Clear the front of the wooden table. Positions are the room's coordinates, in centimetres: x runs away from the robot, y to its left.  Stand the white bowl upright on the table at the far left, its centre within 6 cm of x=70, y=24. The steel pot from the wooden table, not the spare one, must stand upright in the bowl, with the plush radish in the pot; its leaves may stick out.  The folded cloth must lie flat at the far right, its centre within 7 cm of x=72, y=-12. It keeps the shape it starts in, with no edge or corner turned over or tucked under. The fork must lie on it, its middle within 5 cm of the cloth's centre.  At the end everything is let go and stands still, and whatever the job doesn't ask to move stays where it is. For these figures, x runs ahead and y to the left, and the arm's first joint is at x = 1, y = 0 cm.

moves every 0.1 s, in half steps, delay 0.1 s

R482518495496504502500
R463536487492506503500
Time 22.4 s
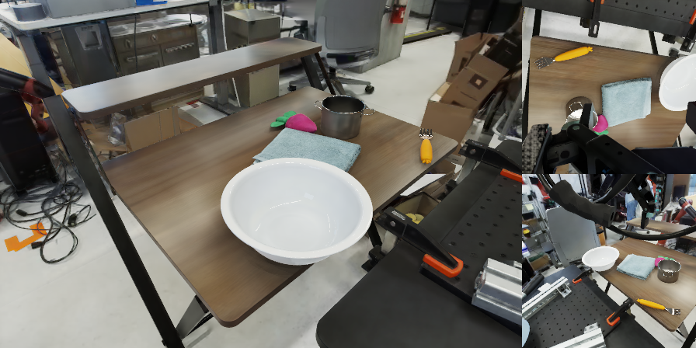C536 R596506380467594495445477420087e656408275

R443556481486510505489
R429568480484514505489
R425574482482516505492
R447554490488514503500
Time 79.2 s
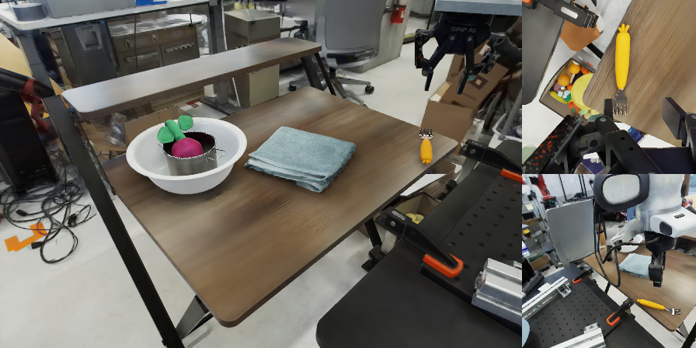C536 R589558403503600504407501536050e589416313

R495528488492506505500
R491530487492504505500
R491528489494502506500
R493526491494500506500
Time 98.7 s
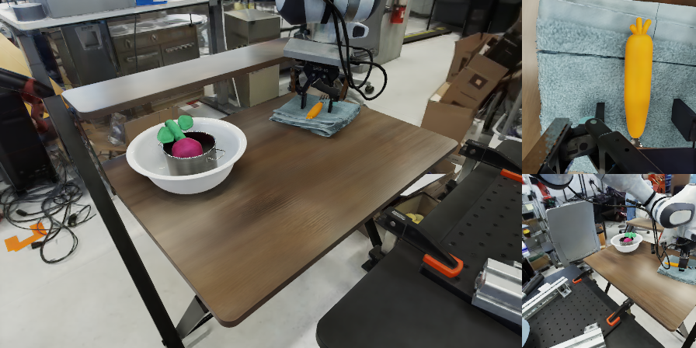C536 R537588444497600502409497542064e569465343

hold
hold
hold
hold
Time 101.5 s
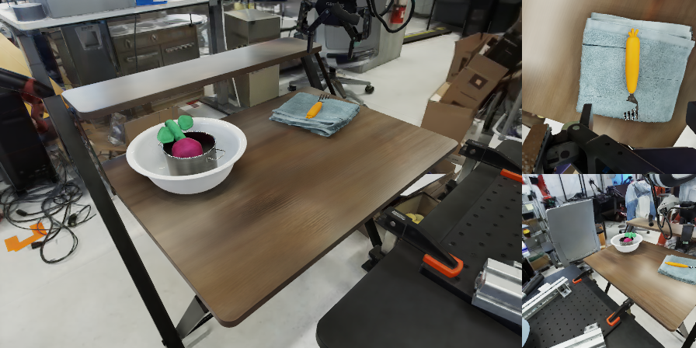C536 R541554440497600502409496541086e574441333

R500496498
hold
hold
hold
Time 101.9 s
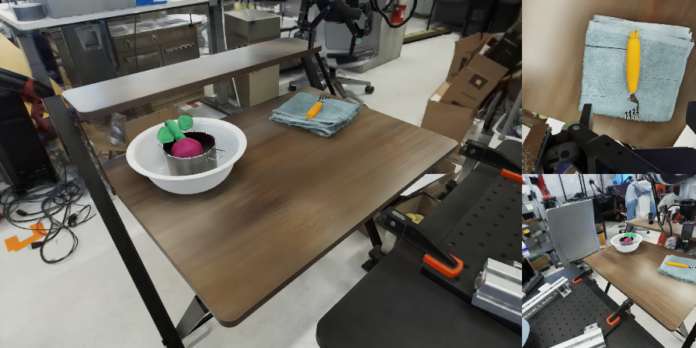C536 R541552439497600502409497542086e574440333

hold
hold
hold
hold
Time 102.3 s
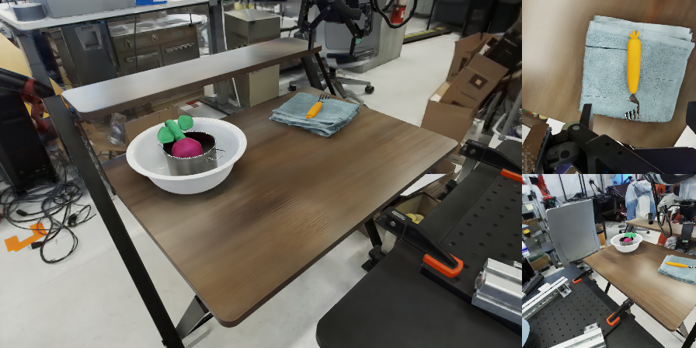C536 R541553439497600502409497542086e574440333

hold
hold
hold
hold
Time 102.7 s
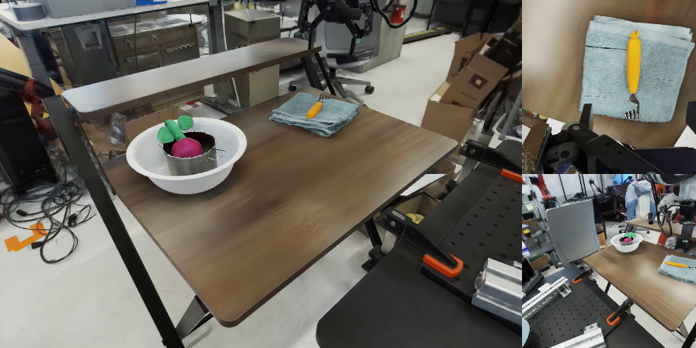C536 R541553439497600502409497542086e574440333

hold
hold
hold
hold
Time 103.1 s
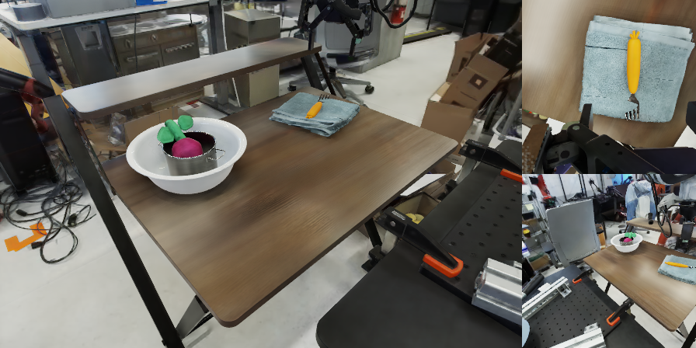C536 R541553439497600502409497542086e574440333

done
